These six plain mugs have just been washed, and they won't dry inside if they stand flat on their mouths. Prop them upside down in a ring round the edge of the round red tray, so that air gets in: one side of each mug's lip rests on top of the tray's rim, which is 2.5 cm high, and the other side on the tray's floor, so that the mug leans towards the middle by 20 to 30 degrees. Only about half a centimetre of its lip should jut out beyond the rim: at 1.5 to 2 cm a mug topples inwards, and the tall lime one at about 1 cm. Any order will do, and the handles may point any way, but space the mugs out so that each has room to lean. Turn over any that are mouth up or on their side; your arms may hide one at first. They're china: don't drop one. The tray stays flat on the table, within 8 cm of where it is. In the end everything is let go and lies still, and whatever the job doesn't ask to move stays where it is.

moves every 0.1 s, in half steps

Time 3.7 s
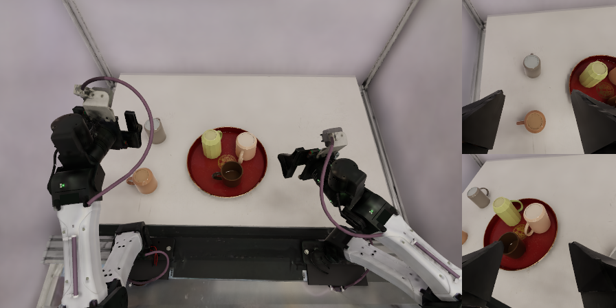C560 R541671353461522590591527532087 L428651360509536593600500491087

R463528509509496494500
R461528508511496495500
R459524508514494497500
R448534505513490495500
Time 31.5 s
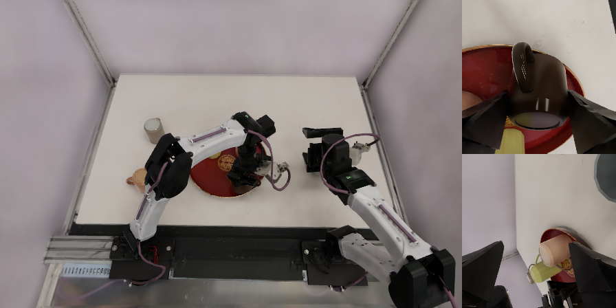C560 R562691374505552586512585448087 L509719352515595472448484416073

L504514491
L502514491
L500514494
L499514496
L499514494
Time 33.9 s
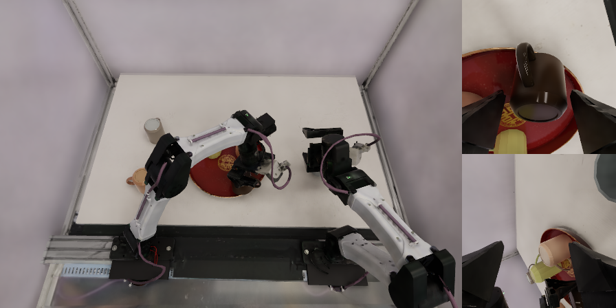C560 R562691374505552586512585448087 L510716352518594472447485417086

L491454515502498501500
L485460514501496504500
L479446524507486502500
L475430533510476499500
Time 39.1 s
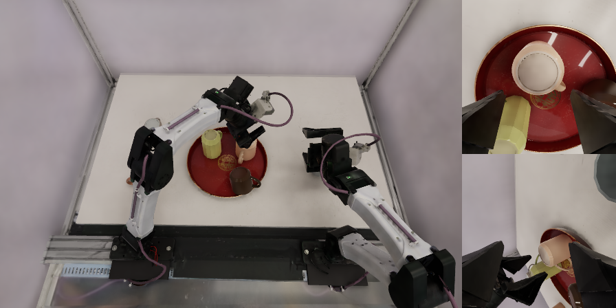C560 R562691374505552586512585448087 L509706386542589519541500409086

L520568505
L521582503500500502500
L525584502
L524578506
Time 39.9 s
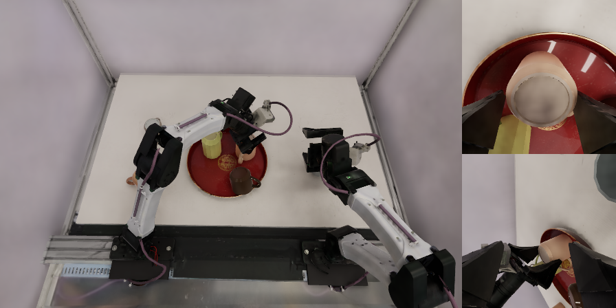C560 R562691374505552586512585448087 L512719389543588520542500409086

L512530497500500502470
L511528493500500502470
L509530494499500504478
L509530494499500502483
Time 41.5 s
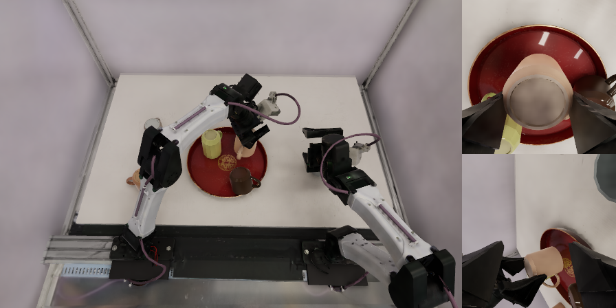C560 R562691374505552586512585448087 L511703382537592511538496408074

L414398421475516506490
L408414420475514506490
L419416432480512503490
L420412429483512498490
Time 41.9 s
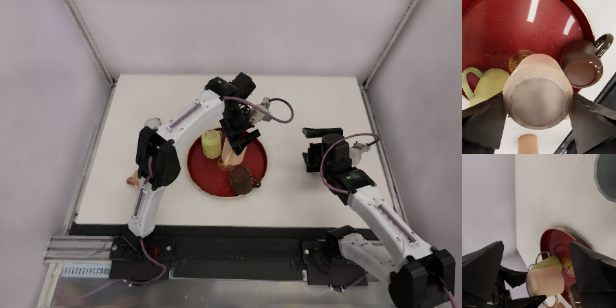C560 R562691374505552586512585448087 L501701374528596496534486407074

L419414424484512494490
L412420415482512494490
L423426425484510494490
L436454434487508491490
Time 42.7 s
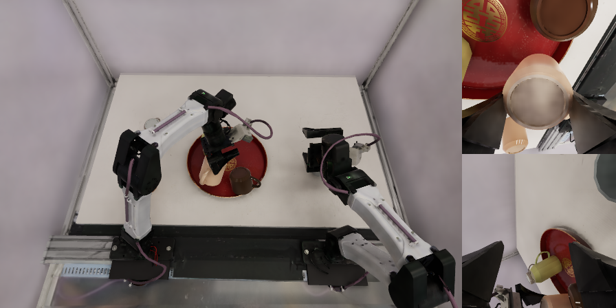C560 R562691374505552586512585448087 L484707358521596479530473408074

L494492485506502482490
L497484488506502484490
L497476488504502484490
L497470488505500486490
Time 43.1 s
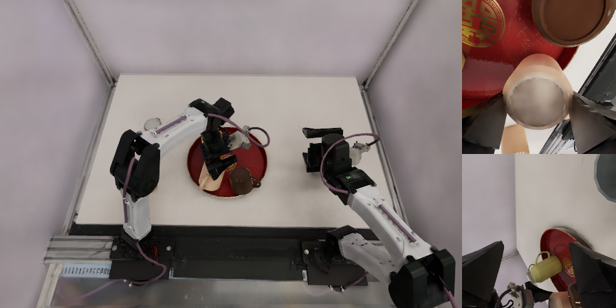C560 R562691374505552586512585448087 L483713357521596479529474408074

L495466487503500487490
L495462487503500487490
L493462487501500489490
L494462485501500489490
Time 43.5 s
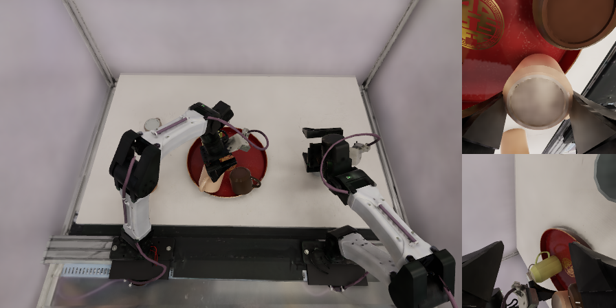C560 R562691374505552586512585448087 L483716357521596480529474408074

L492464485501500489490
L492464485501500489490
L493464487500500492490
L495464487498500492490
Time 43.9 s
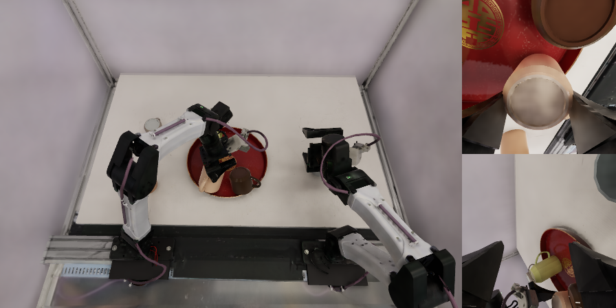C560 R562691374505552586512585448087 L482716356522596481529475408074

L495464487498500492490
L493464489498500492490
L493464489498500492490
L495464487498500492490
L495466489498500492490
L496474491
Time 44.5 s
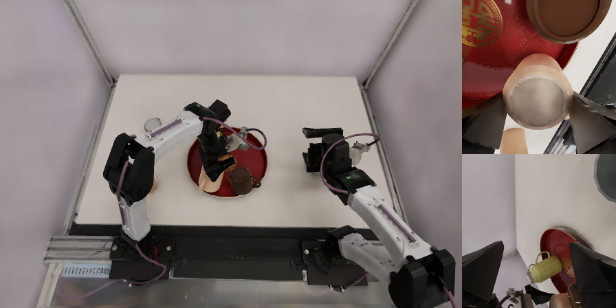C560 R562691374505552586512585448087 L482713355525595481528475407074

L496488493
hold
hold
L503504503
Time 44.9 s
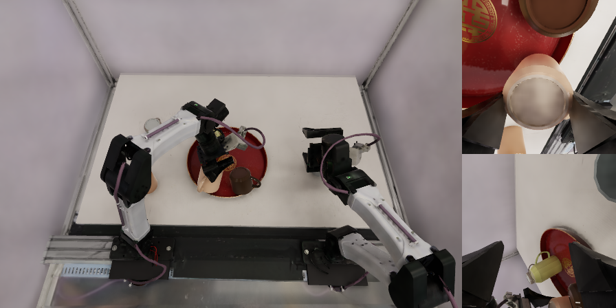C560 R562691374505552586512585448087 L481711354526594480528473408074

L503504503
L503504503
L503504503
L503504503
L503504503
L503504503
L503502503
L503502503
L503504503
L501504504
L501502504
L501502504
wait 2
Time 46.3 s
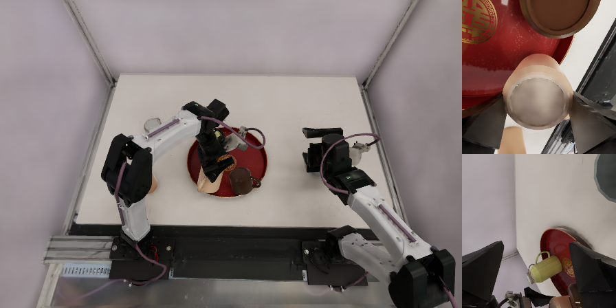C560 R562691374505552586512585448087 L482712354526594480528473408074

hold
hold
hold
hold
hold
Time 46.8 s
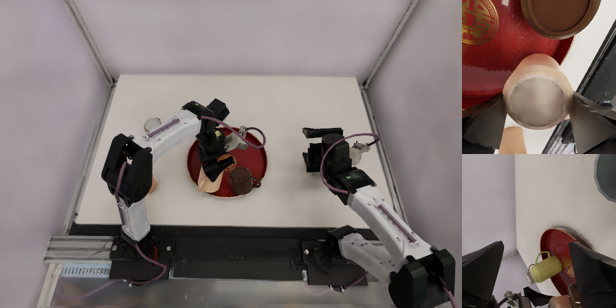C560 R562691374505552586512585448087 L482712355526594480527473408074

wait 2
L501508504501498498490
L502514508502496493490
L500516508502496493490
L499522502499498494490
L496524493
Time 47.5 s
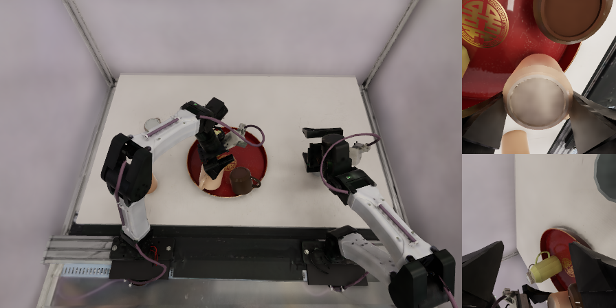C560 R562691374505552586512585448087 L482713358529594483528475407074

L497526486495500497490
L498528482494502500490
L495528481495502503490
L498520482494502501490
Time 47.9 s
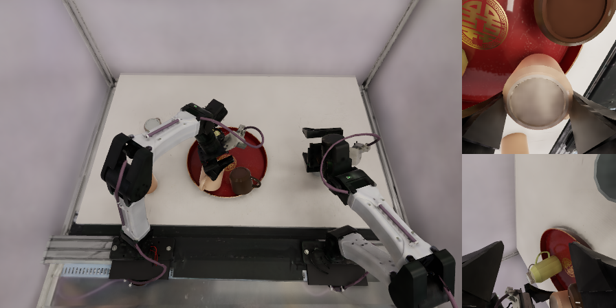C560 R562691374505552586512585448087 L482714357529594483528475407074

L498518482494502501490
L494518483494502501490
L494518483495502503490
L496518483495502503490
L496516483495502503490
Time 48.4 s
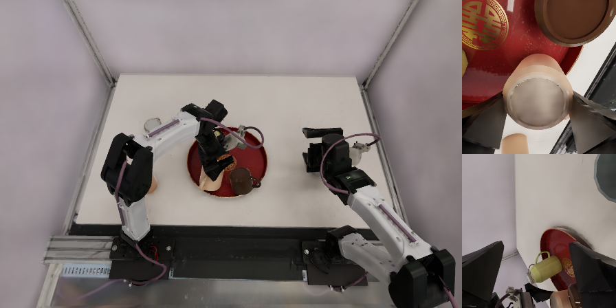C560 R562691374505552586512585448087 L482715357529594483528475407074

L494514485494502501490
L498510490
L500504494
L501502496
L501502496
L501502496
L501502496
L501502496
L501502496
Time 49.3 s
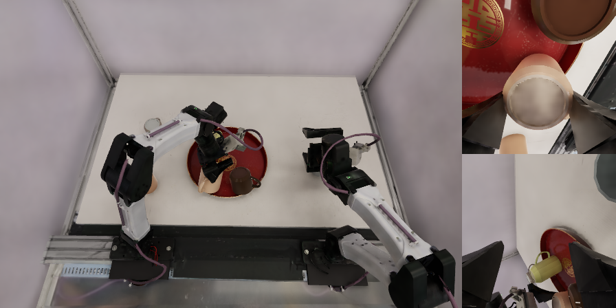C560 R562691374505552586512585448087 L481716356528594482528474408074

R510512498489502490500 L501502496498500500514
R522522497479502481500 L501502496498500500513
R529528493466502473500 L497474503500500500512
R535528491461502467500 L494442516504500499500
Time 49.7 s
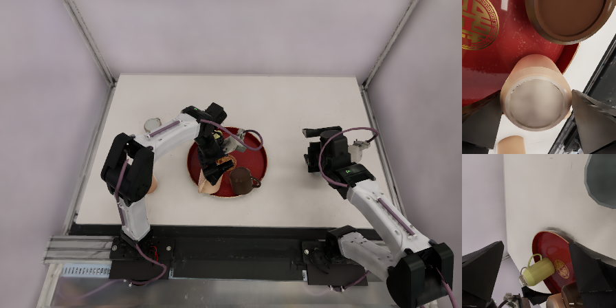C560 R563693375507558581516580442087 L482717355529594480527472408085

R529530484458500465500 L481422521506498500500
R526532479455498462500 L471408526508498498500
R525532475458496465500 L437430514507490504500
R523528476463496468500 L410448502504484509500
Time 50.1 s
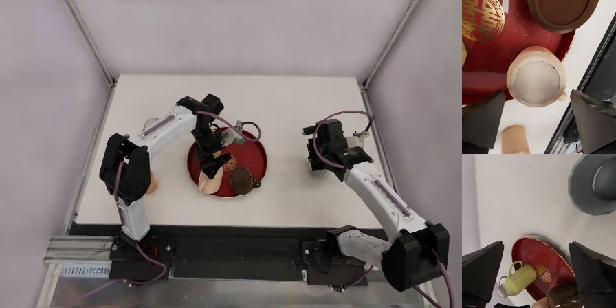C560 R565696374516572568527563427087 L479708357530593480528471408085

R521522476465496470500 L394458496505478513500
R517518479473498474500 L407470493505482513500
R518516481475498475500 L404470497506478517500
R519518479473496474500 L402468502508474516500
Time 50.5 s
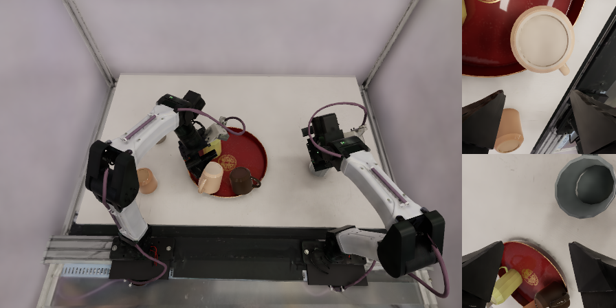C560 R567698373521578559533550420087 L468705356530594482537471412085

R520518481470496472500 L390462505511468518500
R516512483478496477500 L408466505510474516500
R522514482478496477500 L410464504511474518500
R528516479475496475500 L408464503509474518500
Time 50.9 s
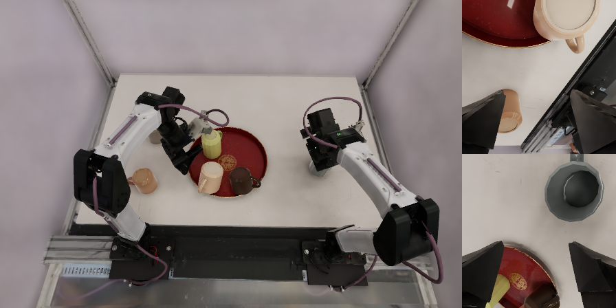C560 R569700372526582550538539416087 L457701357530595489549475417085

R531518482470496472500 L393462502507468519500
R528514487476498477500 L410466502506474517500
R531518482475496475500 L412460502507474519500
R534518481476496477500 L418460502509478518500
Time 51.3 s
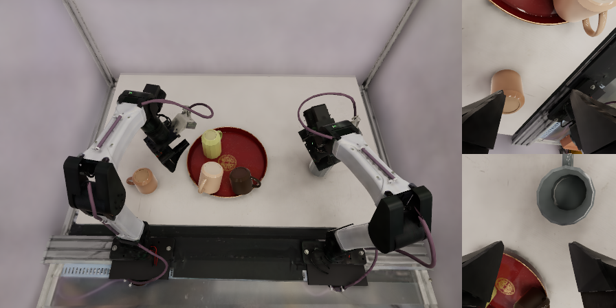C560 R570702371531585542543527414087 L446699357528596492561476424085

R537518482476496477500 L415454507511476518500
R537518484478498477500 L414450511513476517500
R531512486482498480500 L433452511512482515500
R533514485483498482500 L442462508510484514500
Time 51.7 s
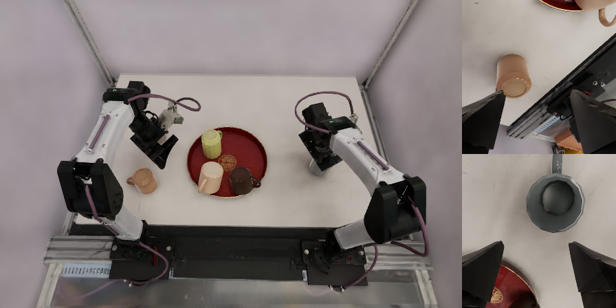C560 R572705371535587535546516413087 L438695358526597496569479431085

R534514487483498484500 L448470507506484515500
R536518487482498484500 L449472509506484515500
R532516488482498484500 L453474510506486515500
R530514488484496486500 L455476509505486513500
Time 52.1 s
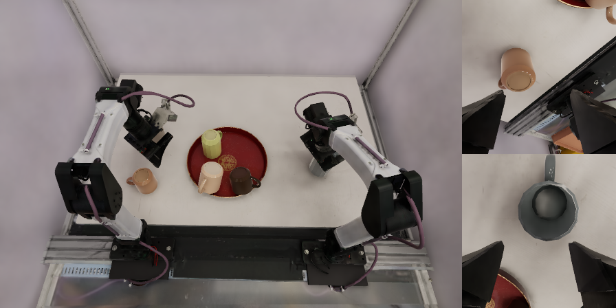C560 R575708370537588530547510412087 L434694359525597498572480434085

R528512489486496485500 L457480509503486514500
R530512486486496485500 L455482509502486514500
R528512487486498487500 L459482510502488514500
R524510488489498488500 L465484507501490512500
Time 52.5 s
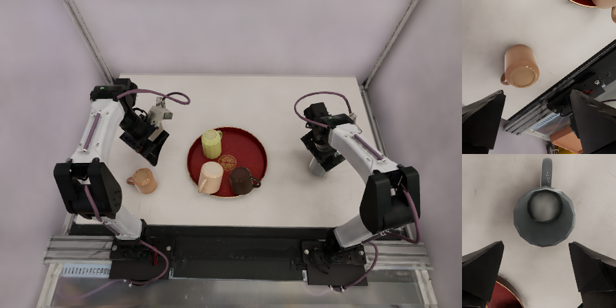C560 R577710370539588526549504413087 L432693359524597499575481437085

R522504488491500488500 L468486506501492512500
R518500489493500489500 L472486505501492512500
R516500490493500489500 L474486504501494512500
R516500490496500491500 L474486504501494512500
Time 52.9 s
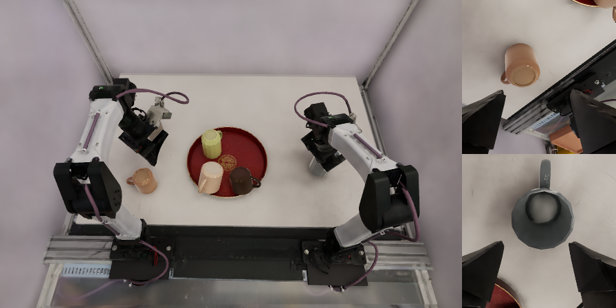C560 R577711370539588525550503413087 L431693359524597499576481438085

R516498490496500491500 L475486506501494512500
R514498490496500491500 L479488505502494510500
R510498491496502493500 L484494502500496508500
R507500494 L491500498
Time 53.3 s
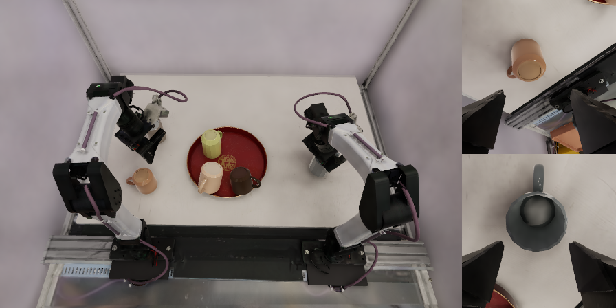C560 R579710369543587524550499413087 L428692360520598500578485439085

L498500499
hold
hold
hold
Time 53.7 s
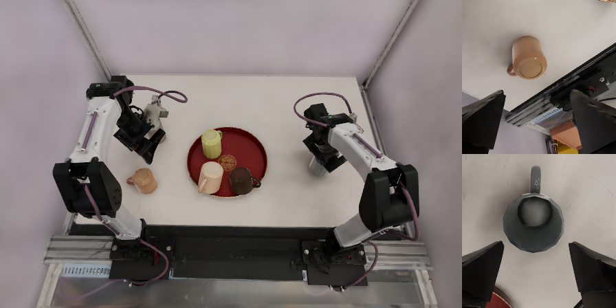C560 R579710368544587523549498413087 L428692360518598500578485439085

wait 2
R500514502500504502500
R503526503502508500500
R506536507502510500500
R511542510502510500500
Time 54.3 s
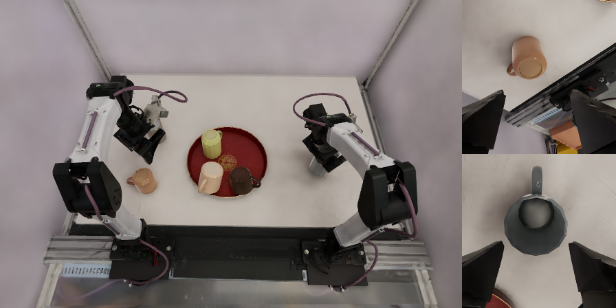C560 R579712369544587522548498412087 L428692360518598500578485440085

R514546507502508500500
R518548506
R518546506502504501500
R516542506
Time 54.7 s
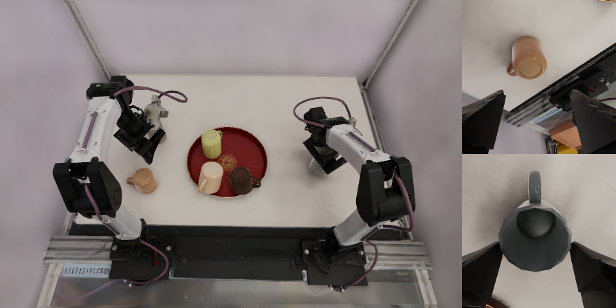C560 R581717370545587521545498411087 L428692360518598500578485440085

R514534507
R509532504
R509530502
R508532500
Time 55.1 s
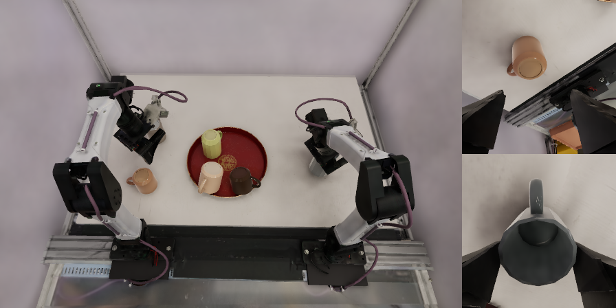C560 R583720372545586522544500410087 L428692360519598500578485440086

R508524500
R504514501
R504510499
R501508498
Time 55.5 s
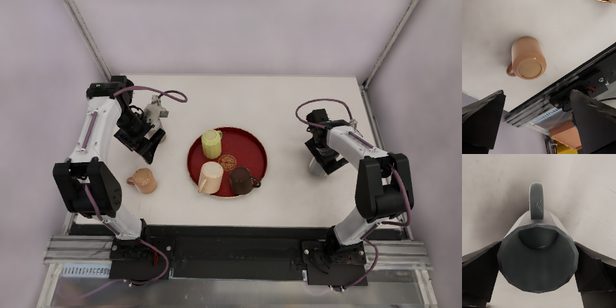C560 R584721372545586522544499410087 L428692360519598500578485440086

R501508498
R500508498
R500508498
R500508498
R500508498
R499508496
